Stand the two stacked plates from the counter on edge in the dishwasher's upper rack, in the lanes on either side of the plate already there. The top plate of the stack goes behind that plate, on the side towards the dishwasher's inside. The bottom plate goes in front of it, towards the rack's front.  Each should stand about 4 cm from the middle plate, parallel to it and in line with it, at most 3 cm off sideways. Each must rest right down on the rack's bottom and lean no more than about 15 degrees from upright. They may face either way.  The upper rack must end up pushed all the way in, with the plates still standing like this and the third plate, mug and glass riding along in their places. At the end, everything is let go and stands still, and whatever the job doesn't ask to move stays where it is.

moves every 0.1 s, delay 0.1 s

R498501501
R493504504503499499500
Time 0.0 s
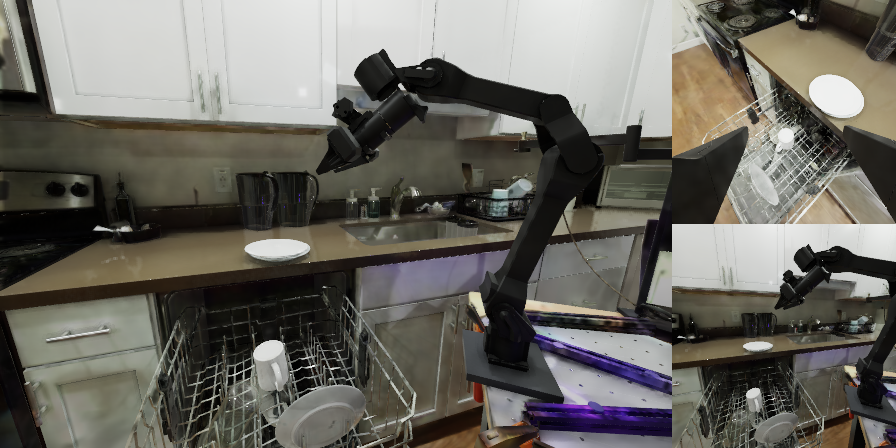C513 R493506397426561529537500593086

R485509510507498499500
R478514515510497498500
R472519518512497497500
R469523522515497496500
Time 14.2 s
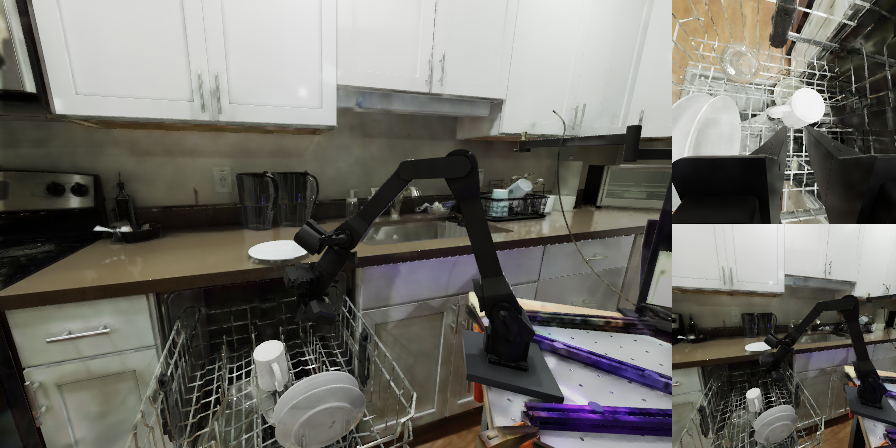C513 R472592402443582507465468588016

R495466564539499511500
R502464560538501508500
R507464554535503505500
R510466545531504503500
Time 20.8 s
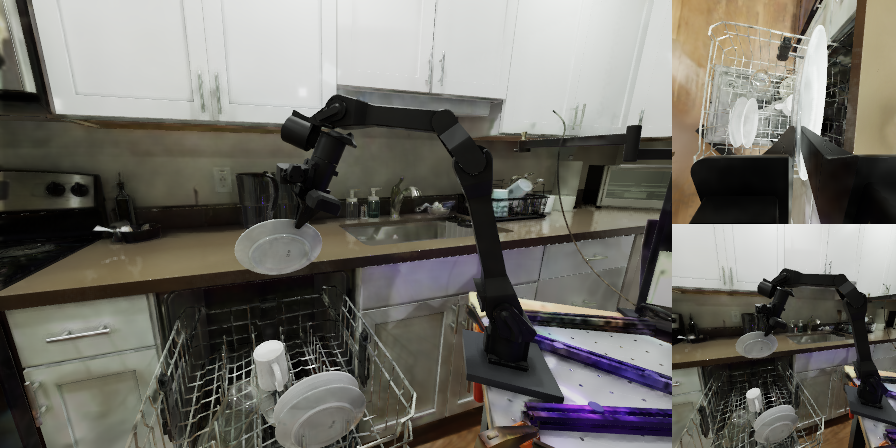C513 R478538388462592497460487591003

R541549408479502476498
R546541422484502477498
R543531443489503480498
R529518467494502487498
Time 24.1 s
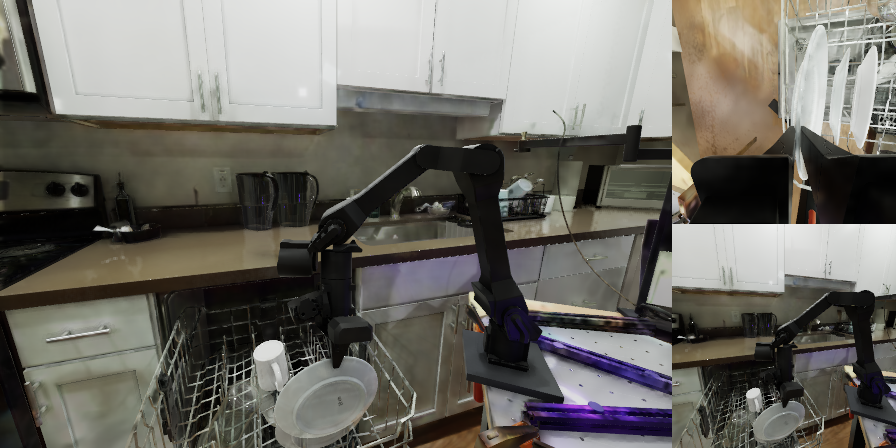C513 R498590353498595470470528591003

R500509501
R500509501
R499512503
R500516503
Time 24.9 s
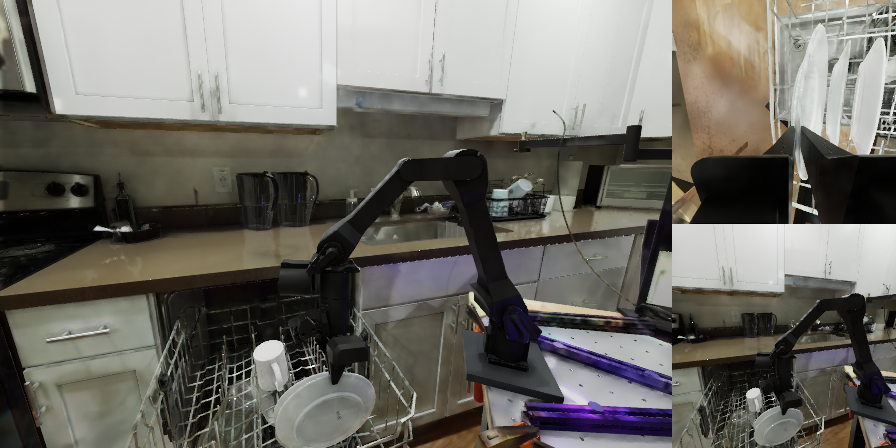C513 R498601355498595470470528591003

R500515502
R500510501
R501510501
R501513501
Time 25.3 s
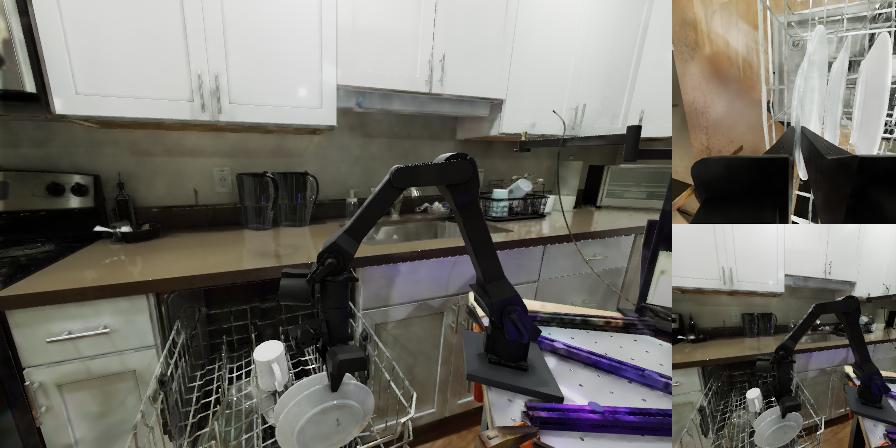C513 R498605356498595470470528591003

R501516501
R500515501
R500515501
R501515501
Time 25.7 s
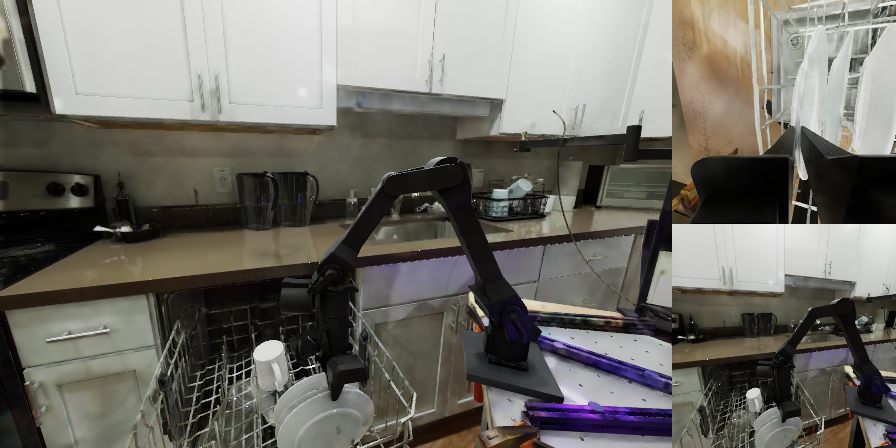C513 R498611356498595470470528591003

R501514500
R501509500
R501503500
R502501500500500499514
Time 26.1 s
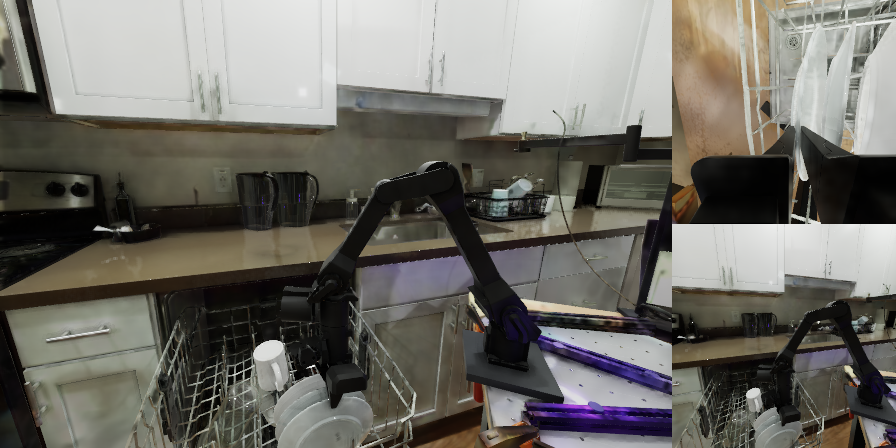C513 R497615357498595470470528591003

R502501500500500499514
R501501499500500499512
hold
hold
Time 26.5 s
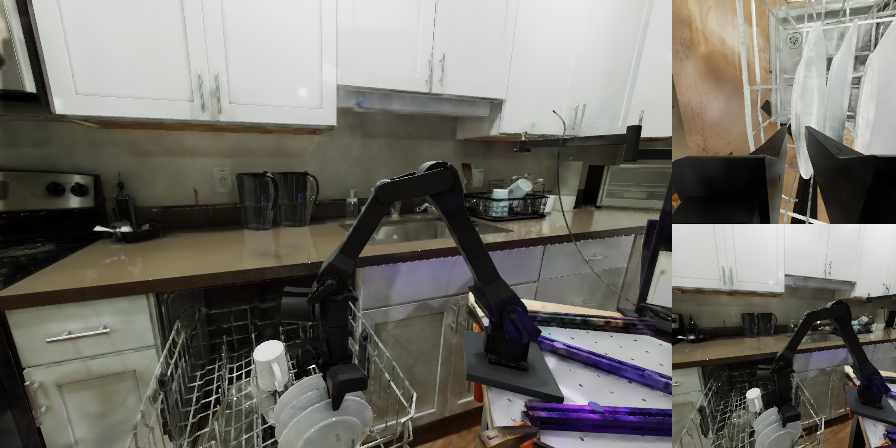C513 R498615357498595470470528591015

hold
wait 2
R501488500
R500476500
R503460489
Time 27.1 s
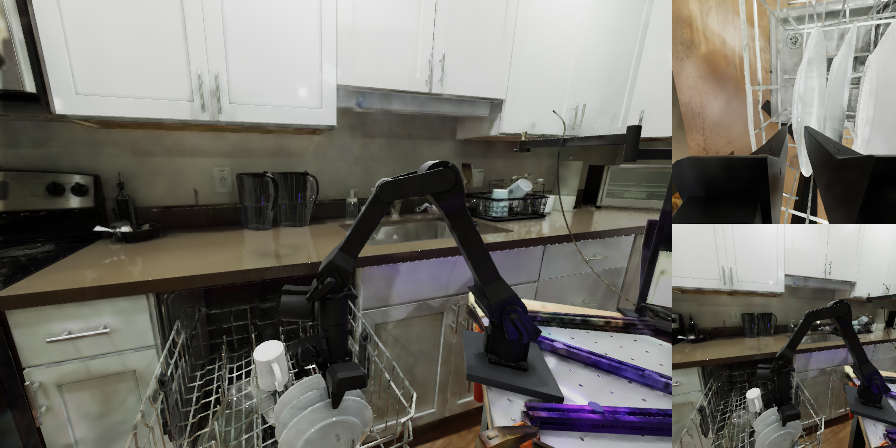C513 R498612357499595470470528591015

R507450479
R504467484
R502489495
hold
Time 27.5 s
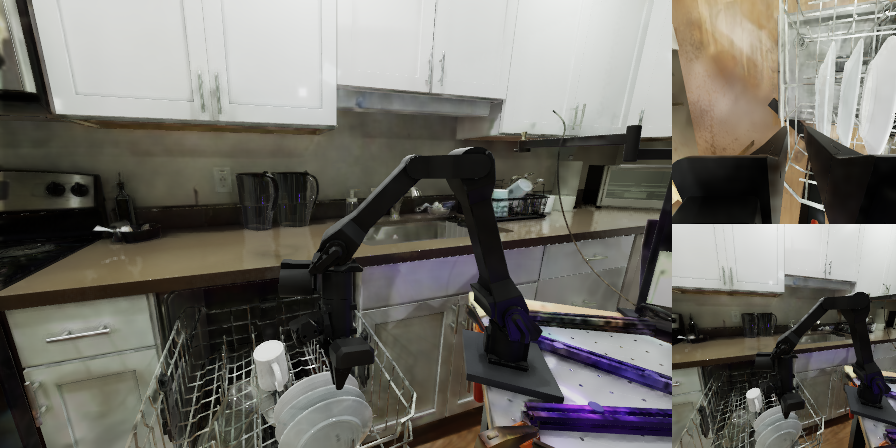C513 R499598351499595470471528591015

hold
hold
R500503499502500500500
R501511494506499500500
R502520489512499500500
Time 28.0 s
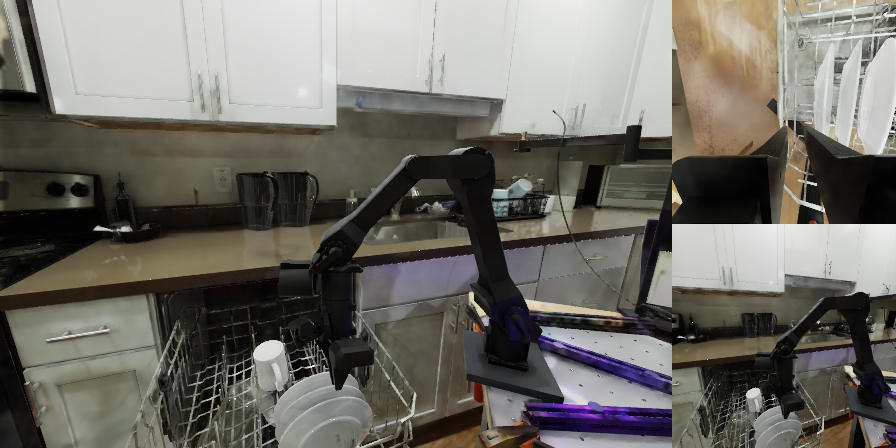C513 R499599351499596472470527592015

R502526483517499501500
R502529480520499504500
R503529478521500508500
R503527477521500511500
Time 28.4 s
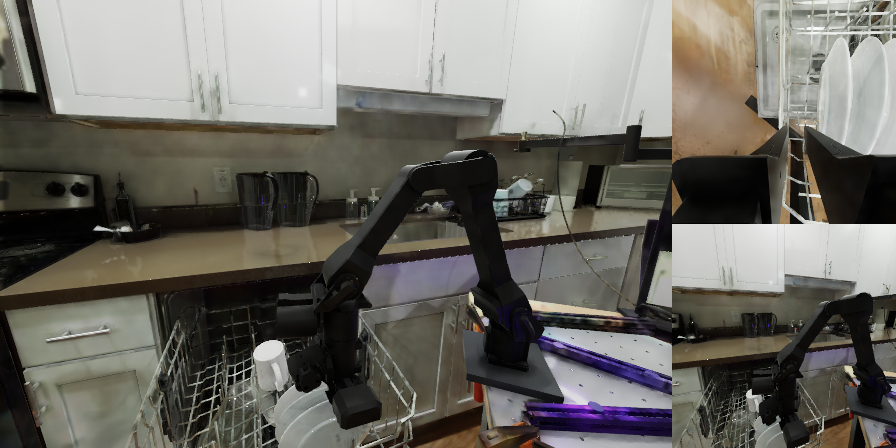C513 R500609344495600495467503595015

R503522477519501513500
R504517477516501515500
R504512480512501515500
R504508485508500512500
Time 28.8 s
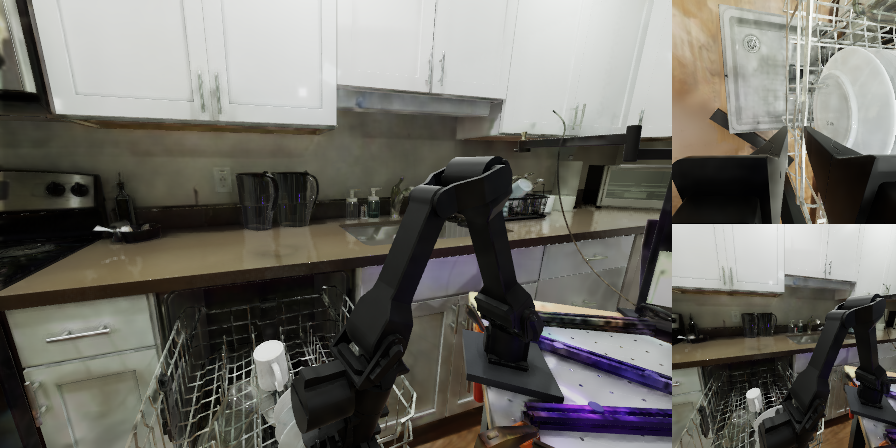C513 R501617335477595520470474592015

R502503491504500508500
R501502497502500503500
hold
hold
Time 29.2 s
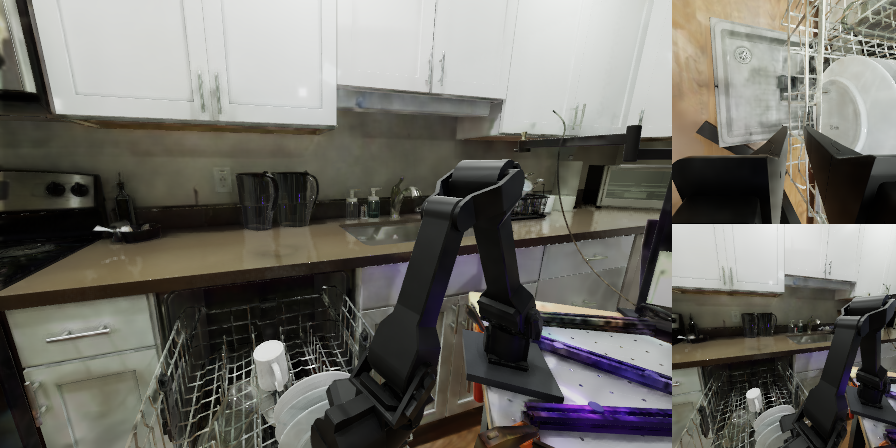C513 R502619332468591525472466590015

hold
hold
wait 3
R500506501500500501485
R500511502500500501485
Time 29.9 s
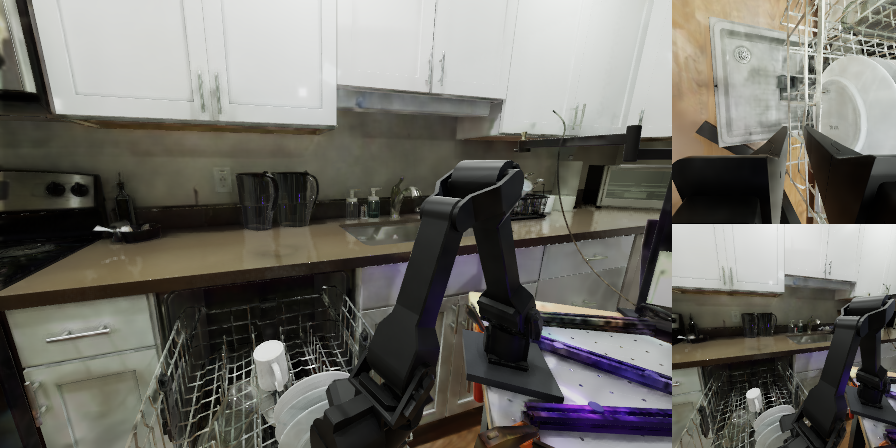C513 R501619332468591525472466590009

R501515504
R500513503
R499510507
R497508511
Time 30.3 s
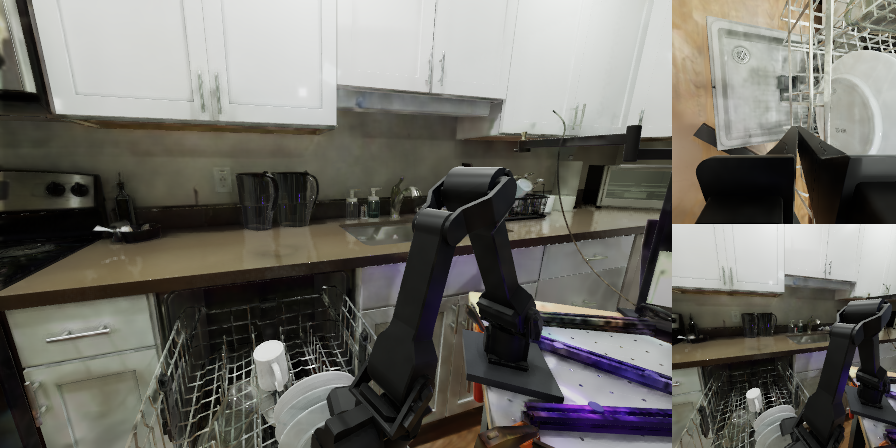C513 R501624333467591525473465590000

R498507512
R498504512
R497502514
R496500514
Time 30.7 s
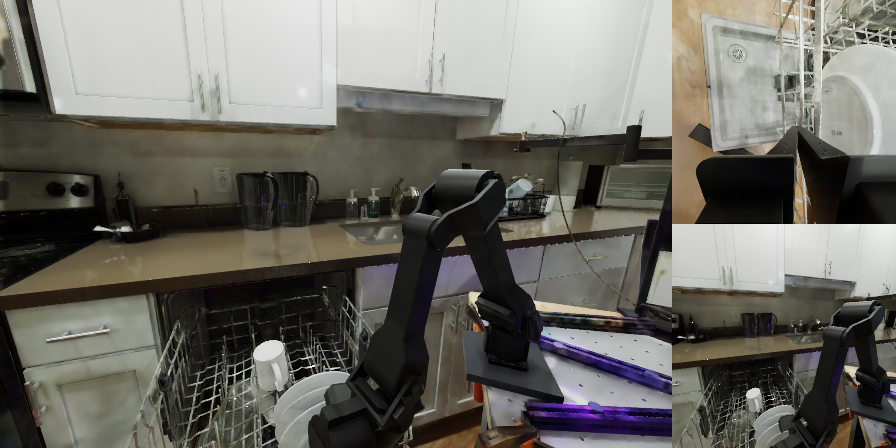C513 R500626338468591525473465590000

R497500514501499500500
R496500517
R495499519
R495499519
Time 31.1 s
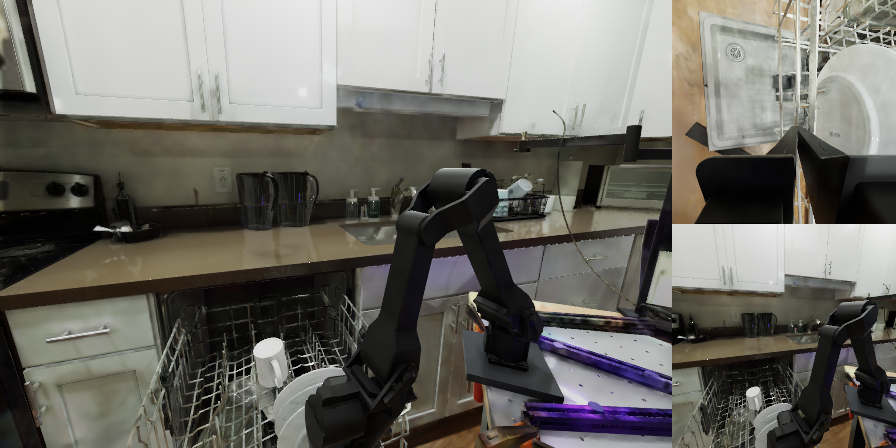C513 R498626343468591524472466590000

R497500516
R496500515
R496499516502501501500
R496499517
